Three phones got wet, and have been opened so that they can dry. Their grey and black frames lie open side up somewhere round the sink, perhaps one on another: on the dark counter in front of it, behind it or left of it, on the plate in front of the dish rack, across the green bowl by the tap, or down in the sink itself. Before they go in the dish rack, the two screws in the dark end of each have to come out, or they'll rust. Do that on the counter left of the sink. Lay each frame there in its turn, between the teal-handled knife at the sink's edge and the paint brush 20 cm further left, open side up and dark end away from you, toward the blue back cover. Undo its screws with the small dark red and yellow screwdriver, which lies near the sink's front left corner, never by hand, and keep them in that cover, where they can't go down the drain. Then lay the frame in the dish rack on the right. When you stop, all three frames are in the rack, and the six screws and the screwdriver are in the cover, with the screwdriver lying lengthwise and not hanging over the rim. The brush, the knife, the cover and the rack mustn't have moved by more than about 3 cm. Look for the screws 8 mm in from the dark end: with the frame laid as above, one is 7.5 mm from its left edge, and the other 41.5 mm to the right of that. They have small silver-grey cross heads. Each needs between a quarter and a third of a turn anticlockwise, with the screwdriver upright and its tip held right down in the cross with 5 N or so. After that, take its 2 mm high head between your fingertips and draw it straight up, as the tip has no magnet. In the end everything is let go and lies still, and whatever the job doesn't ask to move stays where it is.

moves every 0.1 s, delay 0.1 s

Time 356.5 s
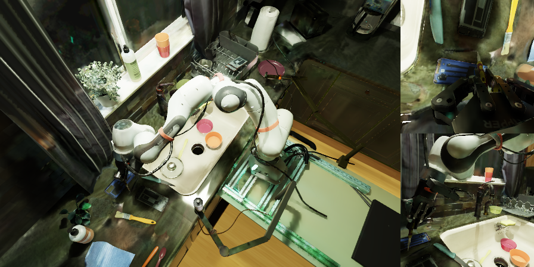C559 R405775347480593468476463410019e525677404

R503501499
hold
R499499498
R498499498
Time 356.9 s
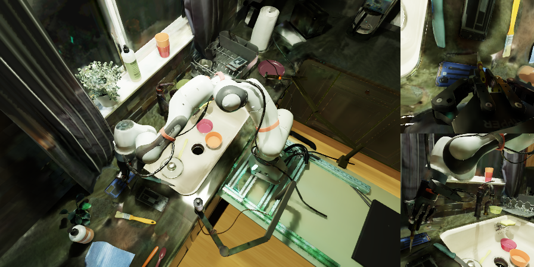C559 R407775347481593468476464410019e525676404

R498499498
R498500498
R498500498
R498500499
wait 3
R496501501496507499490
R494503503493514497490
R492504505490520496490
R492507507489523495490
R492509507489524494490
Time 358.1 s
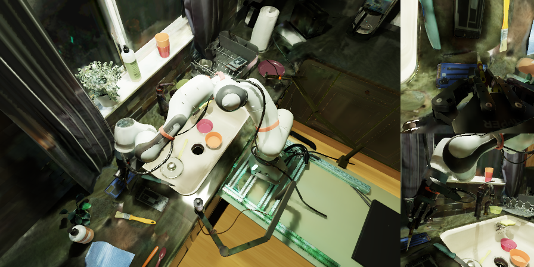C559 R404774348478590463461457419019e525676405

R493511507489524493490
R493511506488524492490
R493510506488524492490
R493510507488524492490
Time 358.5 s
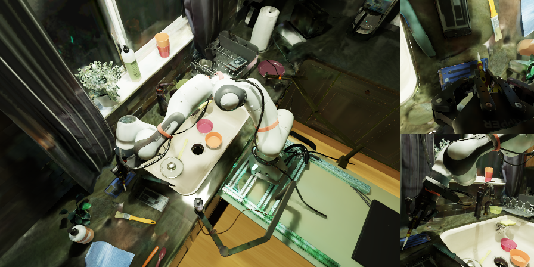C559 R402776350475587457440452437019e525678406

R493510507488524492490
R494510507488524491490
R494510506487523491490
R494510506487523490490
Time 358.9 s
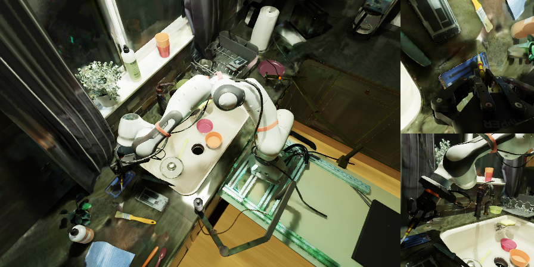C559 R399777352471583452423450460019e524679408

R494510506487522490490
R494510506486522489490
R493510506486522489490
R493510505486522489490
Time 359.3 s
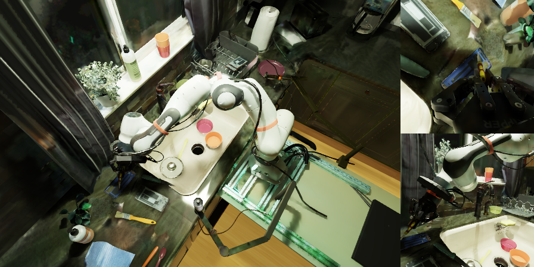C559 R397778354468579448412455485019e524681409

R492510504485522489490
R493510502485521489490
R494511501484521488490
R495511499484520488490
